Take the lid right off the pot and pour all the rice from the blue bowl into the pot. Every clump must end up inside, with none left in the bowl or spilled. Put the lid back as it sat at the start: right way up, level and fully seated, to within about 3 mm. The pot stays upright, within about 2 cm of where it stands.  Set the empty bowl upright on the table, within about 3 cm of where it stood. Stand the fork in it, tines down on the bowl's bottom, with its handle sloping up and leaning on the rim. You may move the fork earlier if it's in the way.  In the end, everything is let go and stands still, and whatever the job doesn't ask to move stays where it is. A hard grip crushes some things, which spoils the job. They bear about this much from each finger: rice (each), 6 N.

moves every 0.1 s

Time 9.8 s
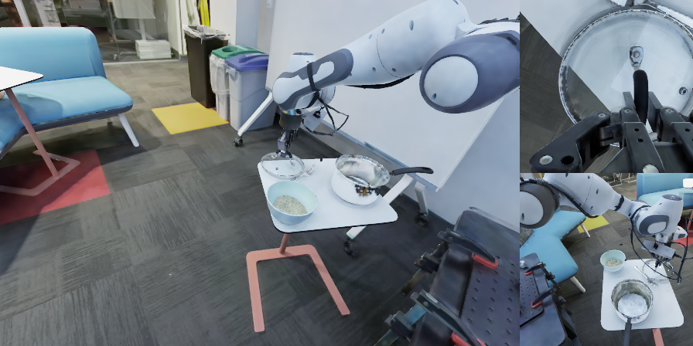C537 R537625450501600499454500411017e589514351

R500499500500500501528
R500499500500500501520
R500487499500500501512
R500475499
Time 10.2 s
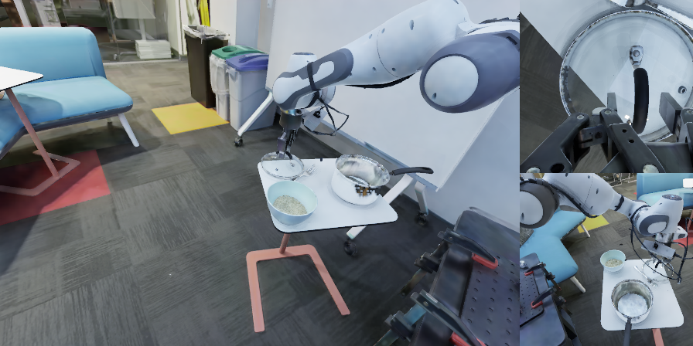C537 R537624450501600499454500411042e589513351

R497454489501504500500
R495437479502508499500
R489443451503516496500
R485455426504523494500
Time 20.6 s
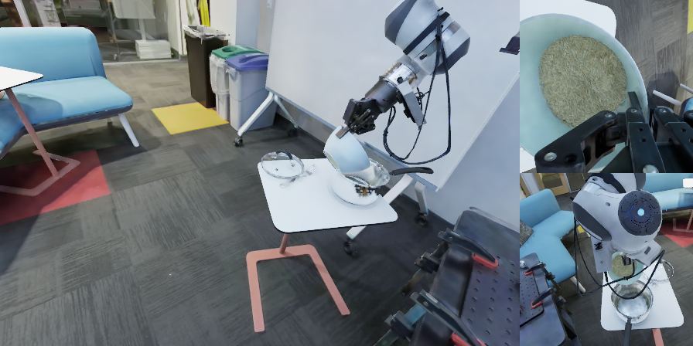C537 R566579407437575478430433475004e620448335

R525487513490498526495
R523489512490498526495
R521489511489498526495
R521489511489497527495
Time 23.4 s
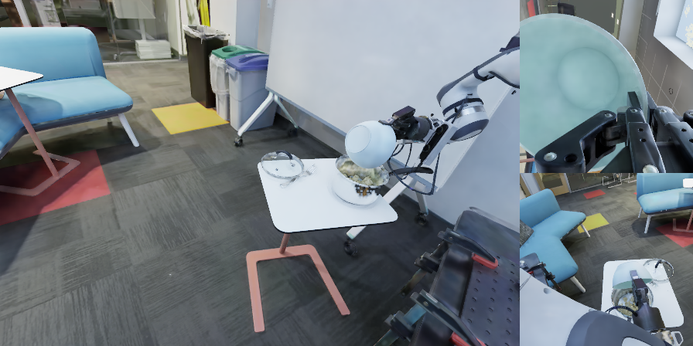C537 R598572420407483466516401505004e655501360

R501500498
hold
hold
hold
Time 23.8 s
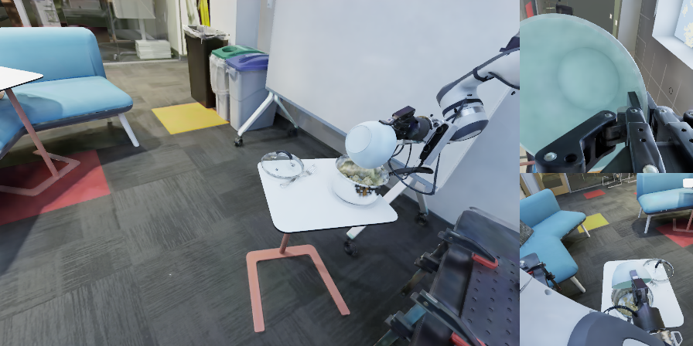C537 R598572420408483466516401507004e655500360

hold
R498492497503500494495
R495483496505500489495
R479481487509499478495
R462482477513500467495
R446494466516499459495
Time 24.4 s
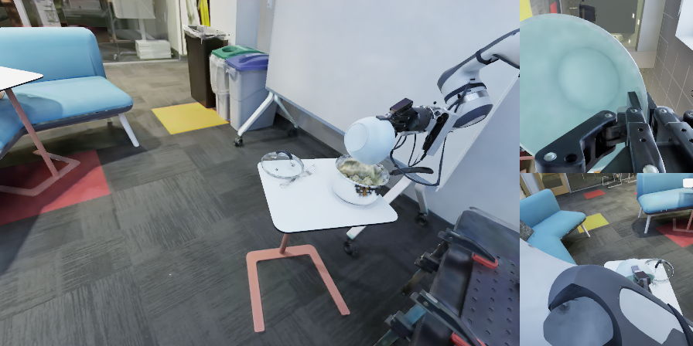C537 R593569421406500465500400502004e650488358

R437504455518499456495
R438515446519499455495
R444523442520499455495
R451528441520500455495
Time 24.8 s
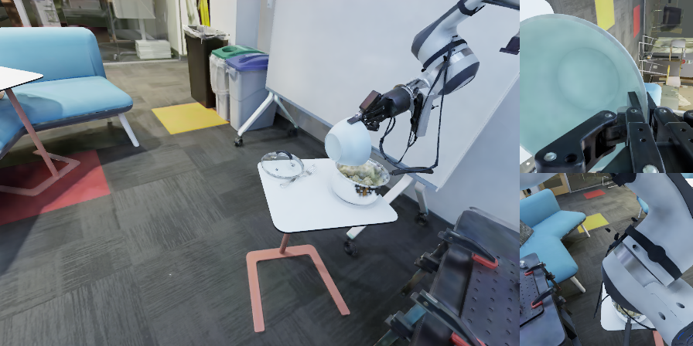C537 R570573414416543467459410486004e631462349

R457528443519500455495
R461526446519500455495
R463525450519500456495
R463523454519500456495
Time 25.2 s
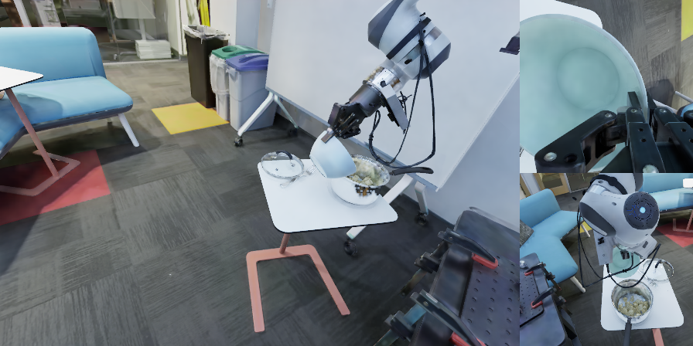C537 R553583401444579475425439474004e614450335

R462523458519500457495
R462523462520500458495
R463522468520500460496
R477515481517500472495
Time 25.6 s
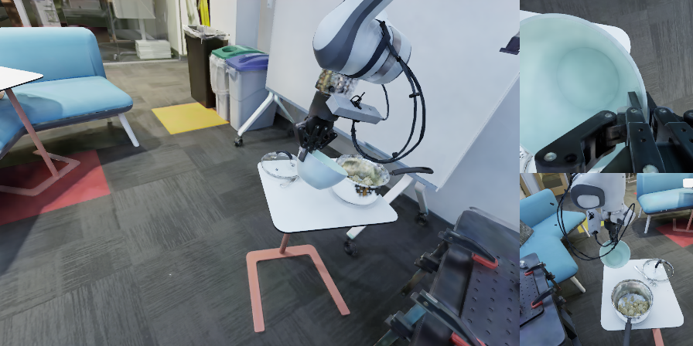C537 R537590388483598487408480467004e597448323

R475520486517499473495
R473526491517499470495
R470539493515499472495
R463549489513499476495
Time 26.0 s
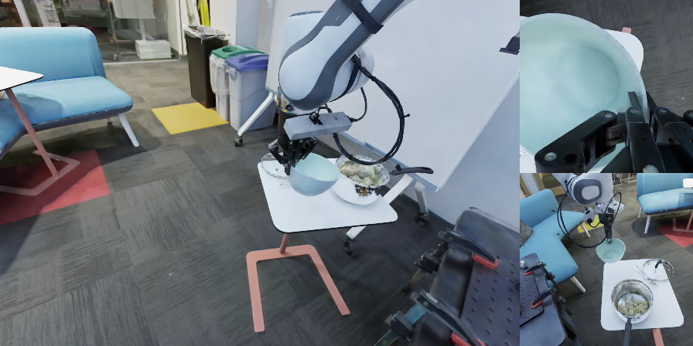C537 R528597381511599500406510466004e582455315

R468558493509498485495
R479562501506498491495
R491556508503498495495
R498548513503498497495
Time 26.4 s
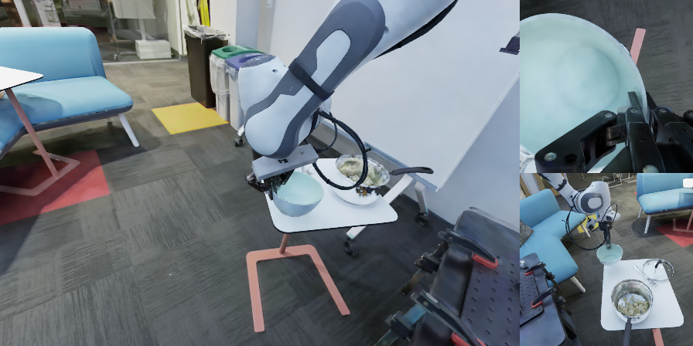C537 R522615378522597504408522467004e569469314

R498535512
R496526510502498501495
R495518507502498502495
R494514506501498503495
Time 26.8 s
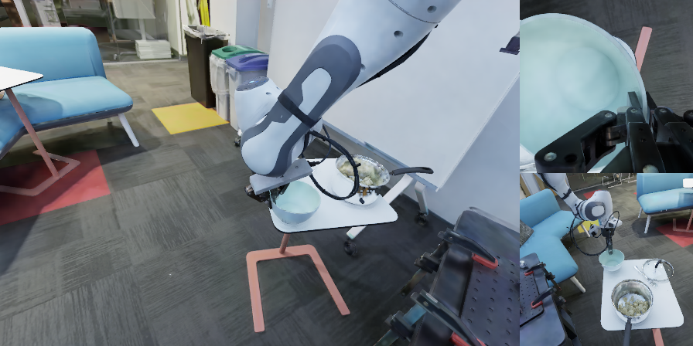C537 R522623379524597505409525467004e565477315

R495508504501498503495
R495504503501498503495
R496501503501498503495
R496500502501498503495
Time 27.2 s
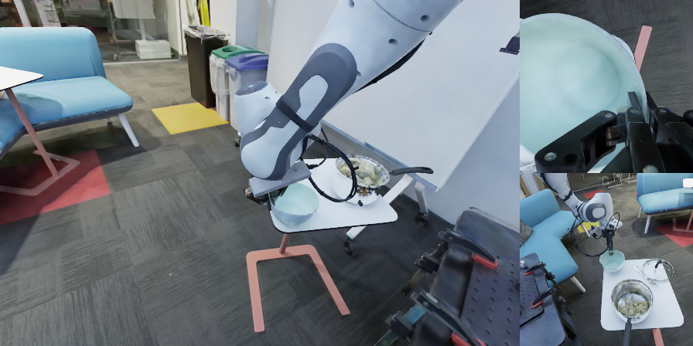C537 R522625380524597505409525467004e565478316

R496499502501498503495
R496500502500498503495
R498500501
hold
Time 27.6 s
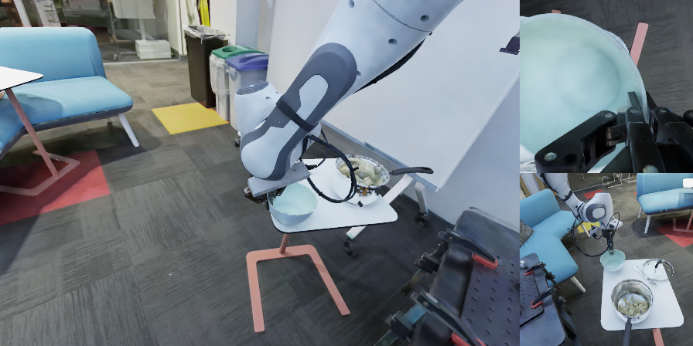C537 R521625380522597506408523467004e565478316

hold
R502499500
R502499499
R502499498
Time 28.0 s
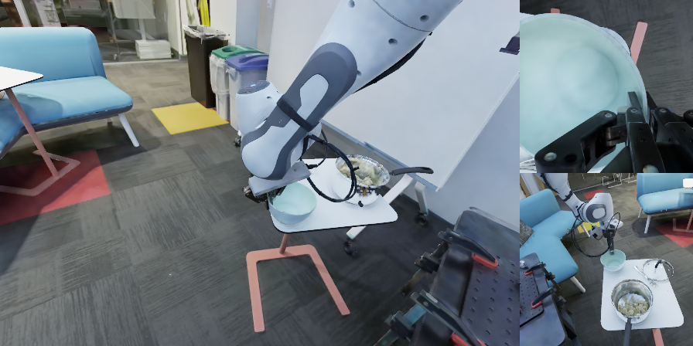C537 R520625381522597506409522466004e565478317

R502499498
R502499498
R502499498
R502499498
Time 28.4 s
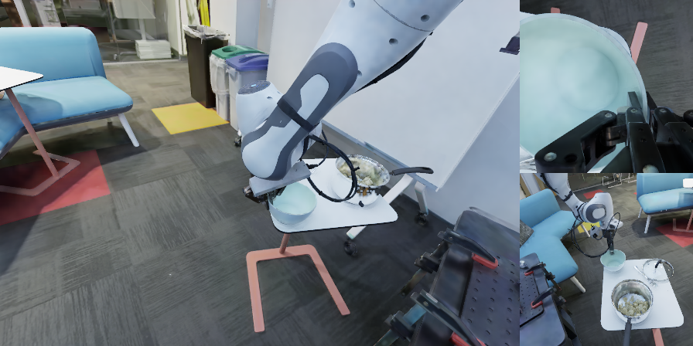C537 R521625381521597506409522465004e565478317

R502499499
R502499499
R501499499
hold
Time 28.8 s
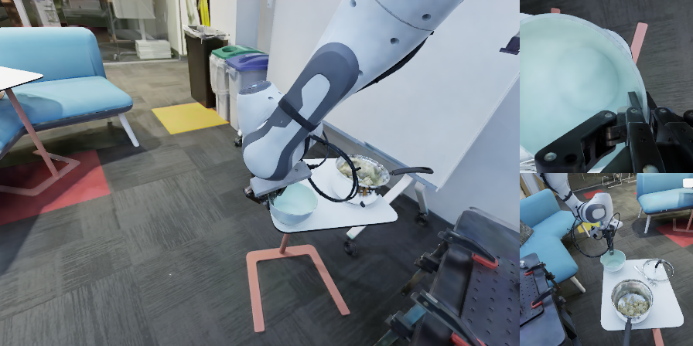C537 R521625380521598506409522465004e565478317

hold
hold
R500498500500501500539
R500498500500501500539
R500498500500501500538
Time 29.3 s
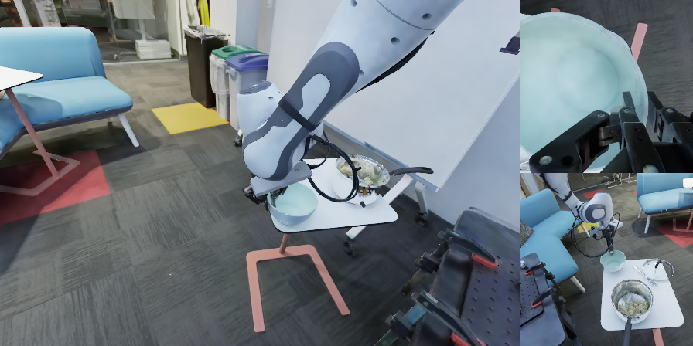C537 R521625380521598506409522465018e565478317

R499498500501501500530
R499499500501501500521
R500499500500501500512
R497488499
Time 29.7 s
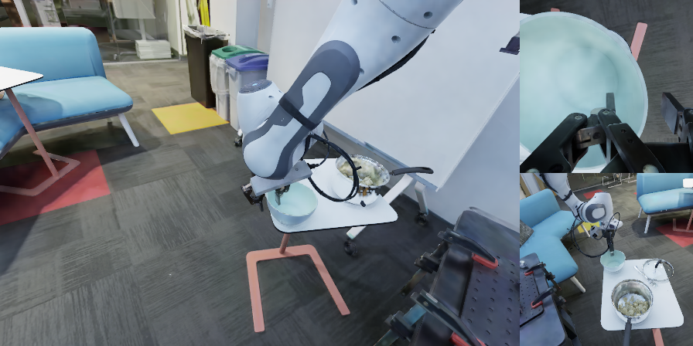C537 R521625381521598506409522465044e566477317

R495475498
R492452502500496500500
R491433506499492500500
R501437529497484502500
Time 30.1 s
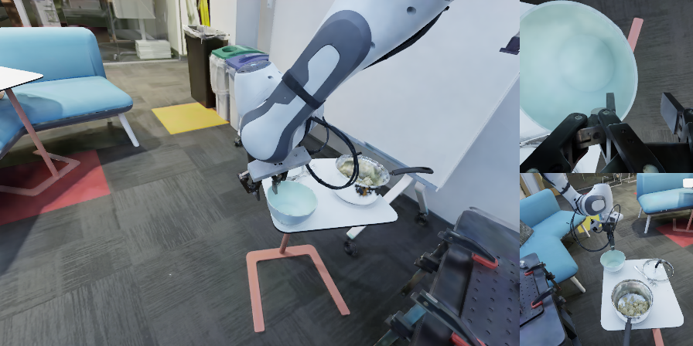C537 R517613383519598507410520462044e569471317

R512448552495477503500
R525472574493473504500
R532493586493471505500
R530506590493470505500
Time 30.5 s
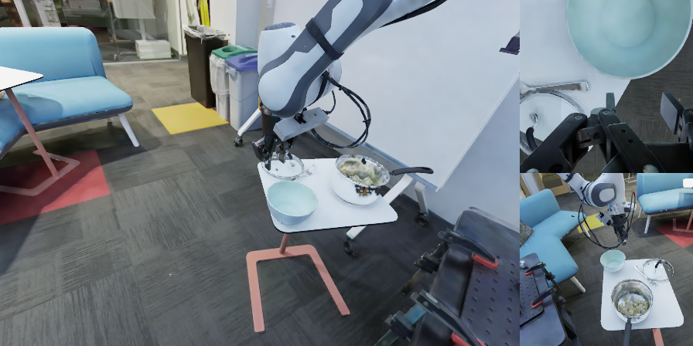C537 R524601402511599506421513440044e578466325

R523512590493469506500
R515515586494470506500
R510517582494471505500
R507519575495475504500
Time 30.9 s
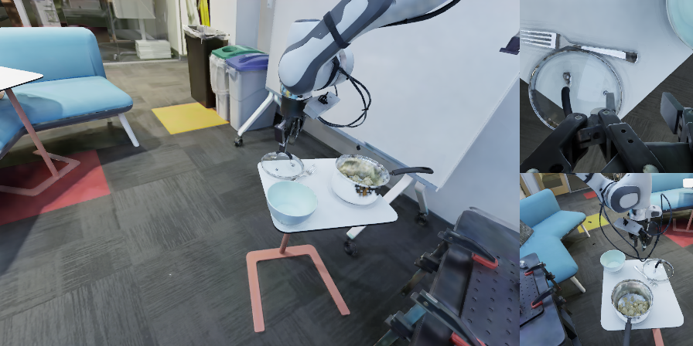C537 R534601426503600503440504420044e588473340

R504520569495478504500
R502524560497485503500
R500527554498490501500
R498532541499494500500
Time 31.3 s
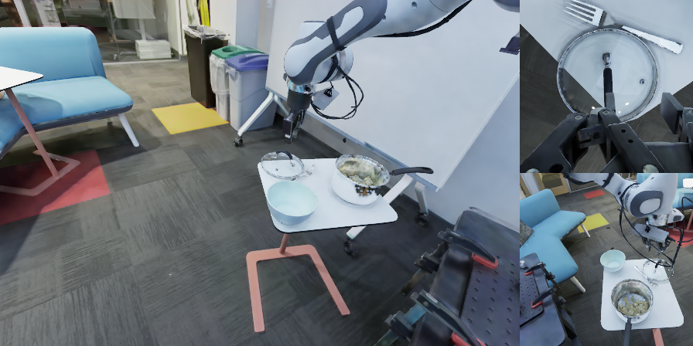C537 R539604443500600500451500413044e592485349

R495534532499496500500
R492533521499497500500
R492529514499497500500
R493522509500497500500
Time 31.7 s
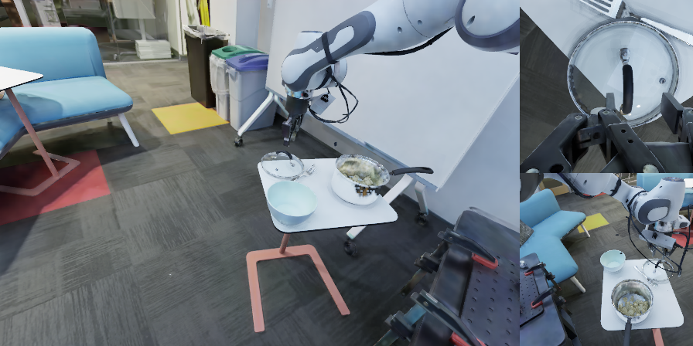C537 R539611448500600500451500413044e593495352

R493515506500497500500
R494510505500497500500
R495508504
R496508503499497499500
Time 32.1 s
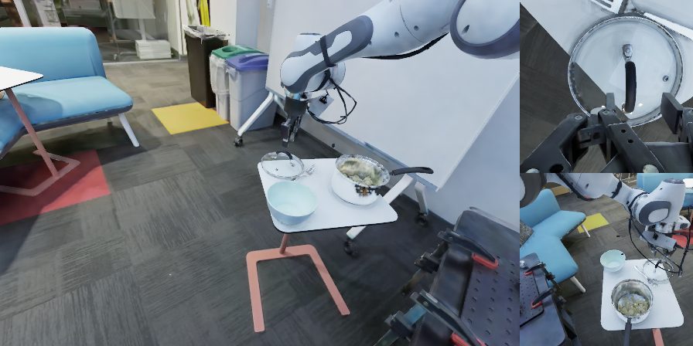C537 R538611449500600500451500413044e592498352

R497509502499497499500
R496508503
R496504505
R496499506
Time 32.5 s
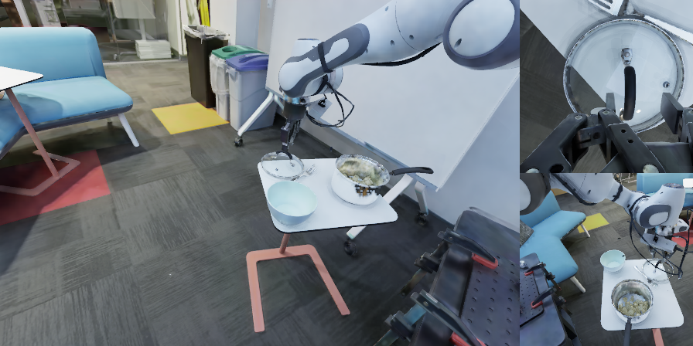C537 R538615448501600499454499411044e592502353

R496495505
R498494503
R499496501
R500498499
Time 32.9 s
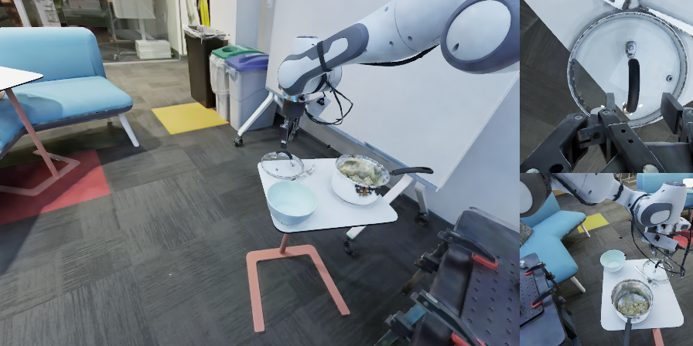C537 R537614450500600500454500411044e592503353

R501500498
R501500498
R501500498
R501500498
R501500498
R501500498
R501500498
R501500498
R501500498
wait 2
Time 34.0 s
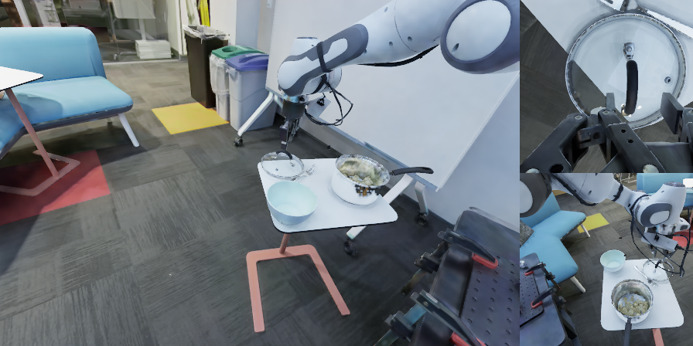C537 R537614449501600499454499411044e592503353

R501498500
R500498501
R500498501
R500508501
R500519501
R500528501501499500500
R499535503
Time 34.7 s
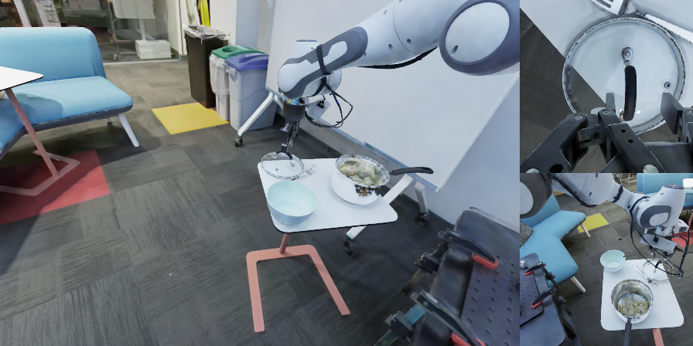C537 R538617448501600498454499411044e592504353

R497533506
R494528509
R493519511502499502500
R492512512503499502500
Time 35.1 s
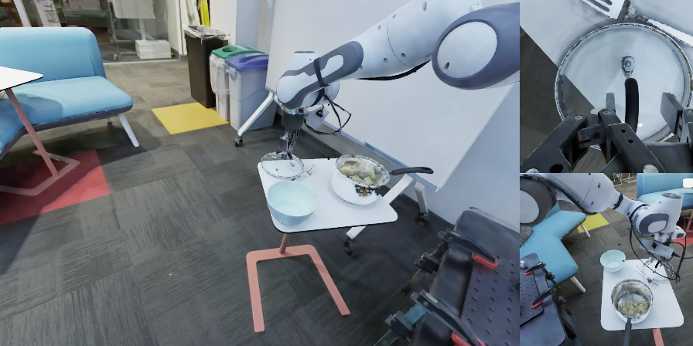C537 R539623447502600497454499411044e592508353

R493507511502499502500
R494506509502499502500
R495506508502499502460
R495507507501499502460
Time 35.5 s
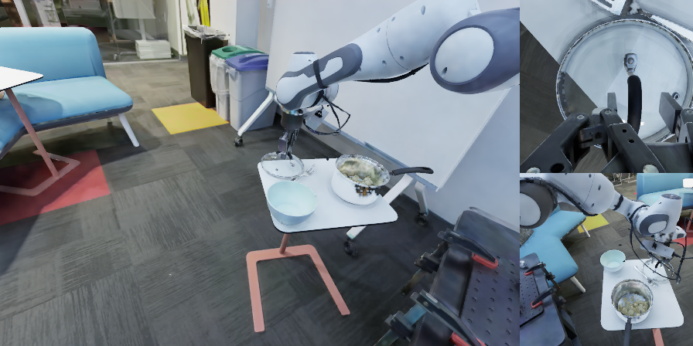C537 R539624448502600498455499411037e592511353

R495505507502499502460
R495501509502500502468
R494496509502500502477
R495493509502500502486
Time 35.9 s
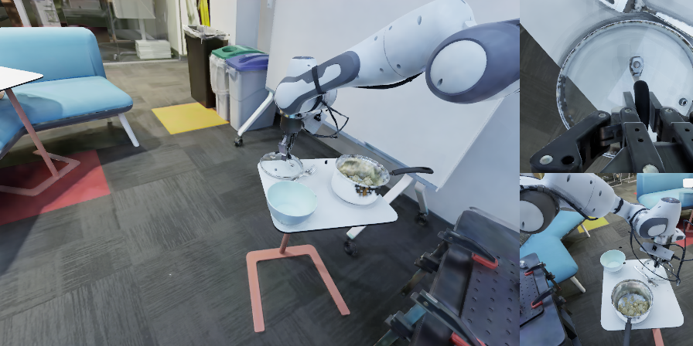C537 R538627448501600499455500411013e592514353

R497493505501500501487
R499493501500500501487
R500481500
R501469498
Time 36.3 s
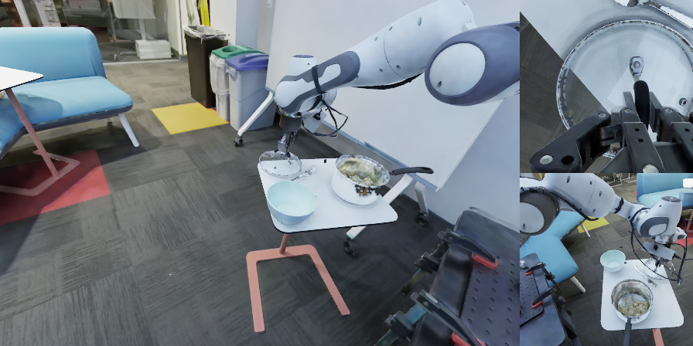C537 R537626450501600500455500410013e592513353

R501446498500498500490
R502426495499496500490
R515415486498487499490
R528411476497480498490
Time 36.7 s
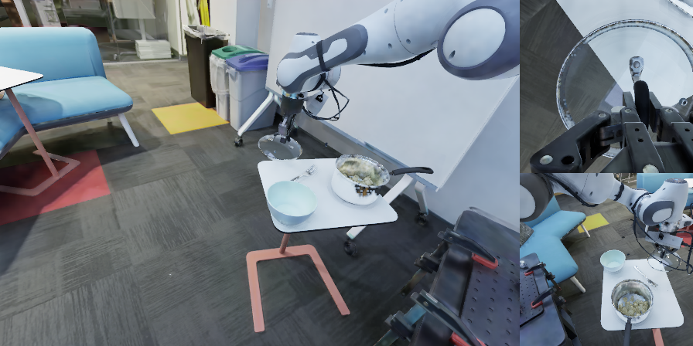C537 R536609454498600504462503408013e593502353

R553429460496475497490
R572447448495473497490
R585465438496471497490
R591475432496471498490
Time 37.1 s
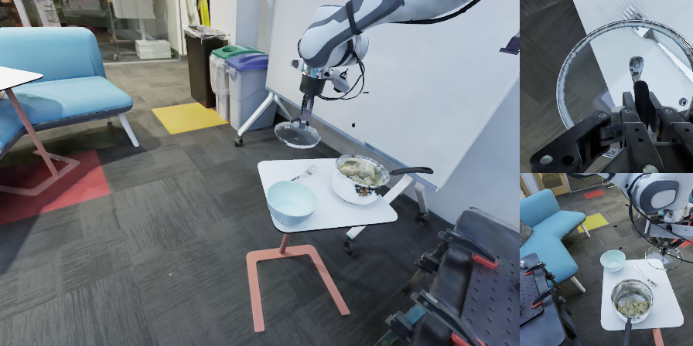C537 R551594450499600502488502401013e601479351

R591479429497470498490
R589478428498470498490
R584476430499475499490
R579476432499479499490
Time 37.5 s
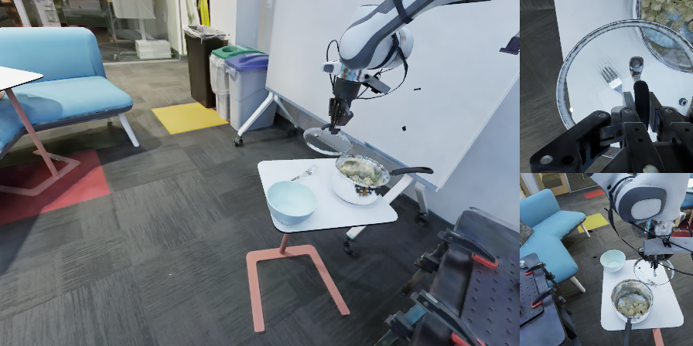C537 R575591438500600500516500401013e613461346

R572480436500487499490
R566484441500492499490
R553497448500496500490
R543509454
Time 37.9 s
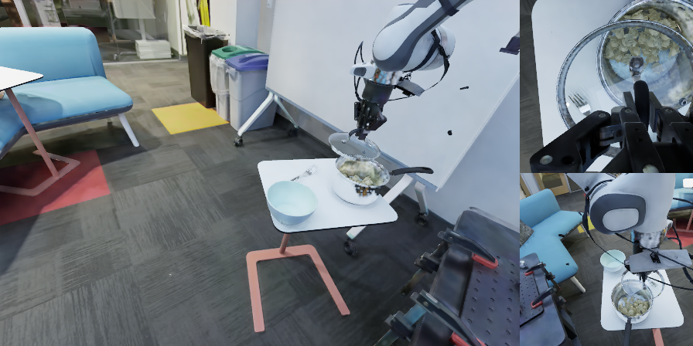C537 R592589428500600500525500403013e621452340

R529517462
R519521468
R511517475
R507514480
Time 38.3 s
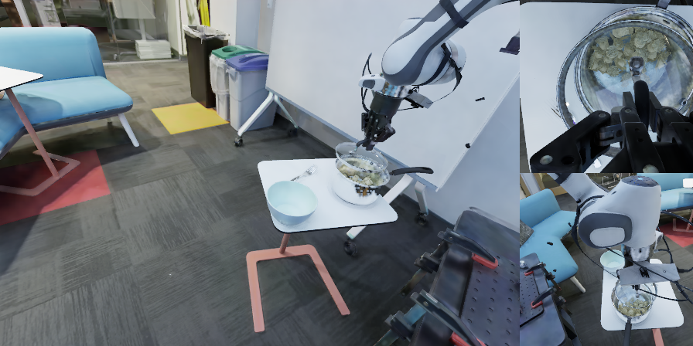C537 R597595423500600499525499403013e623451339

R506508484
R506504485
R506500486
R507499486
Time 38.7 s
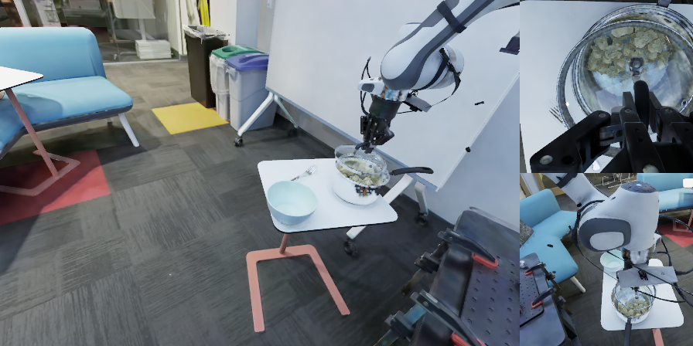C537 R597597422499600499525499403013e623452340

R507498486
R507498486
R507498486
R507497487
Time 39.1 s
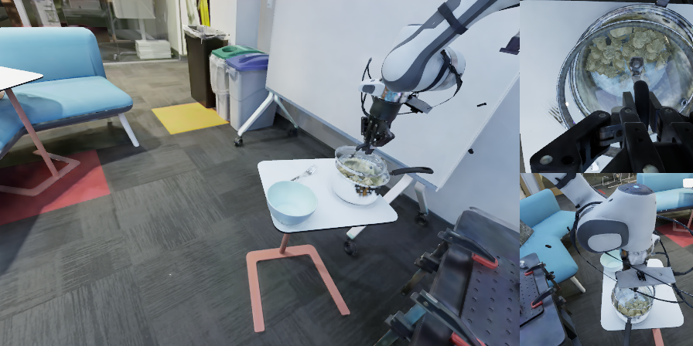C537 R597597421499600500526500403013e623452340

R506496489
R504496493
R502497497
hold
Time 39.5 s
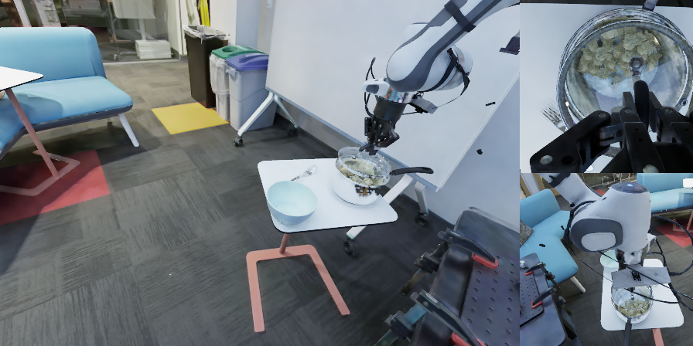C537 R598596418500600500525500403013e623450338

hold
R499502501
R499503501
R499503501
R499503502
R499502502
R499502502
R499502502
R499502502
R499502502
R499502502
R499501502
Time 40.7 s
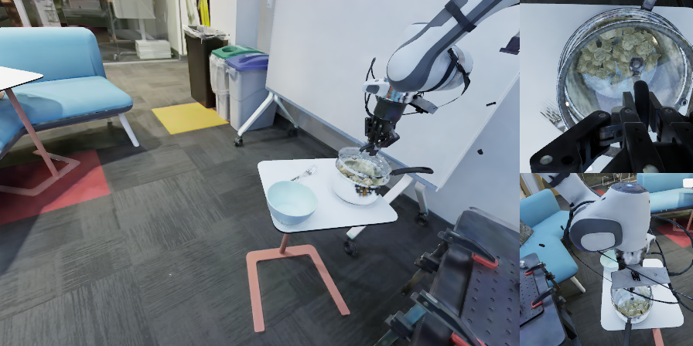C537 R598596418500600499525499403013e623450338

R499501503
R499500502
R499500502
hold
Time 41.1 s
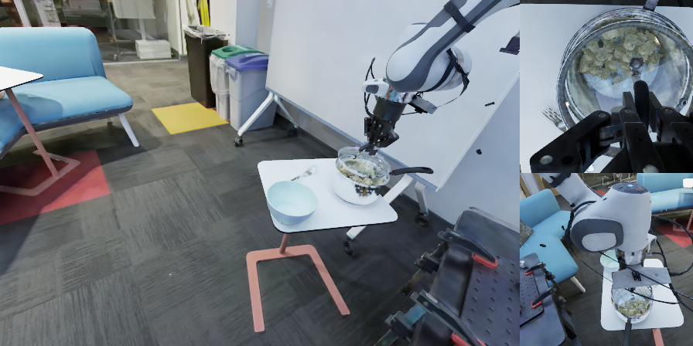C537 R598596419500600500525500403013e623450338

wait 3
R503501499
R506502499
R507502499
R508502499
R506502499
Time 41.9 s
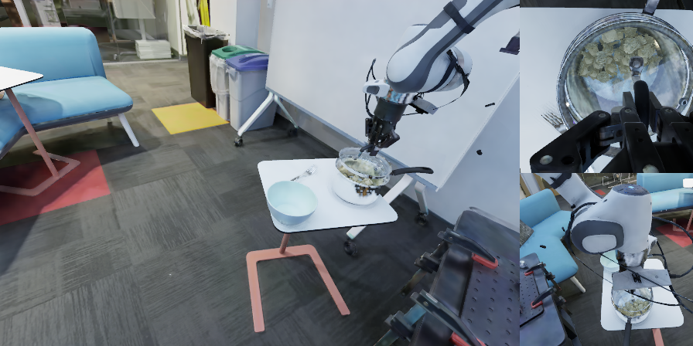C537 R600597419500600499524499403013e624451339

R504501499
R503500499
R502500499
R502505499
R502511499
R502514499
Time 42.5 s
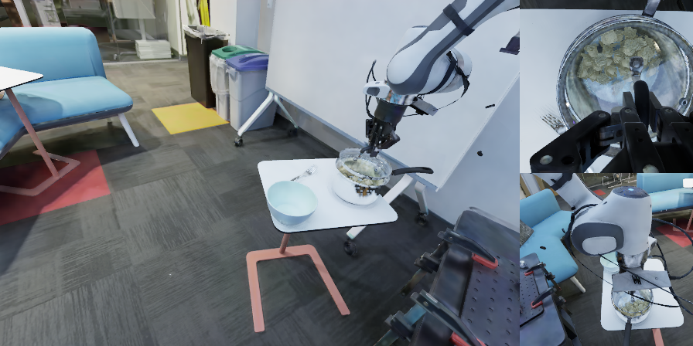C537 R600598419500600499524499403013e624451339

R502517499
R502515500
R501512501
R501507502
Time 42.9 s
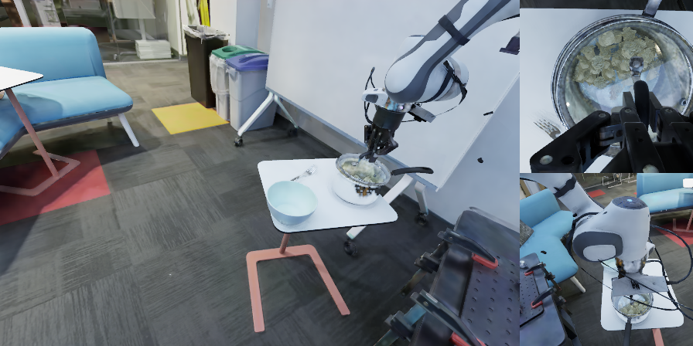C537 R600602418500600499525499403013e623453341

R500503503
R500500503
R500500503
R501500502
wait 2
R500501503
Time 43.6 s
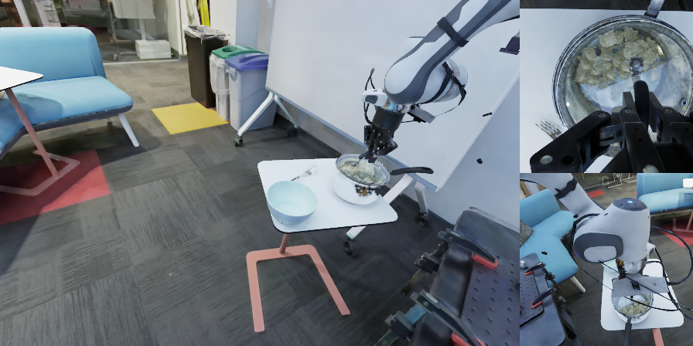C537 R600603419500600500525500403013e623454342

R500501504
R500504504
R500506502
R500506501
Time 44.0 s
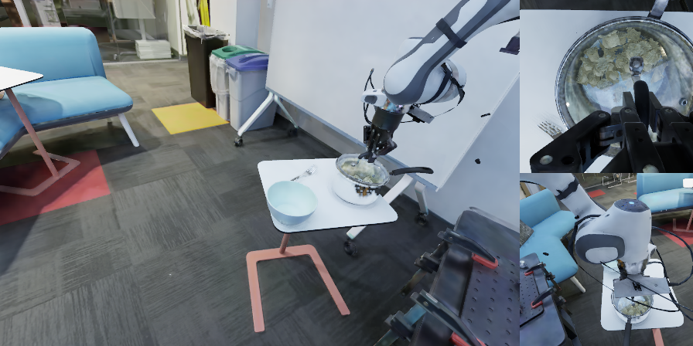C537 R601604419500600500525500403013e623455343

R500504500
R500504501
R500505501
R500504501
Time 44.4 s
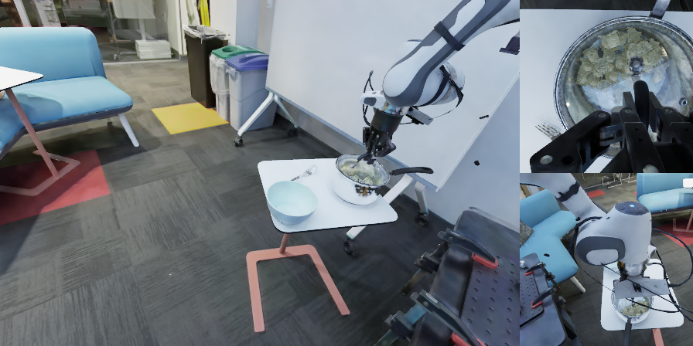C537 R600605419500600499525500403013e623455343

R500504501
R500502501
hold
hold
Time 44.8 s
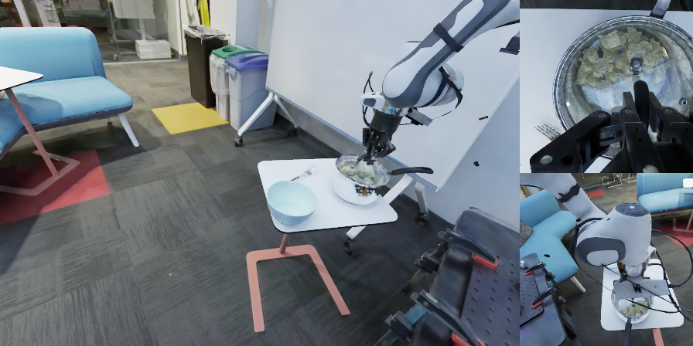C537 R600605419500600499525499403013e623456344

R500500501500500500531
R500500501500500500531
R500500501500500500531
R500501498500500500522
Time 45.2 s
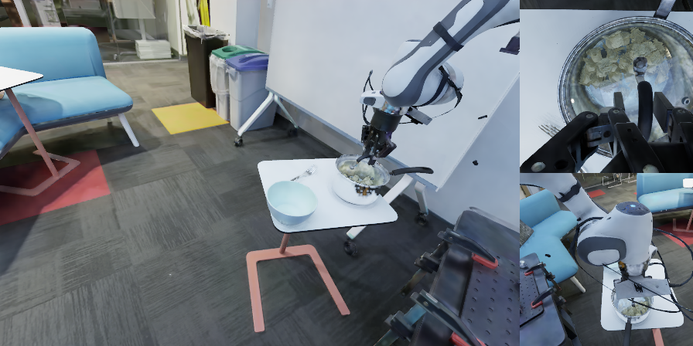C537 R600605421500600500525500403034e623456343

R501489496499500500514
R501476496499500500505
R494452496499496499500
R488430495499493499500
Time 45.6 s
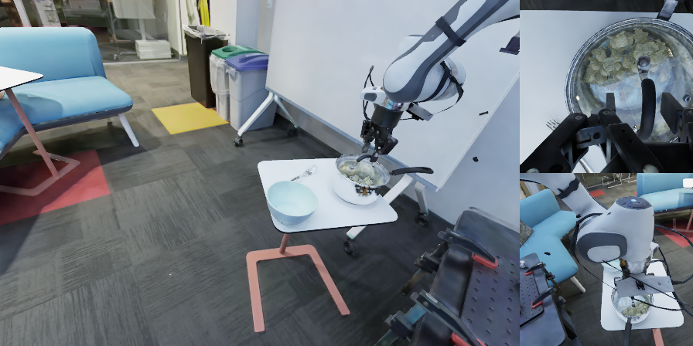C537 R600600422500600501526501403044e623454342

R463448492498488499500
R442475490498485499500
R427512489497482499500
R420541489497481499500
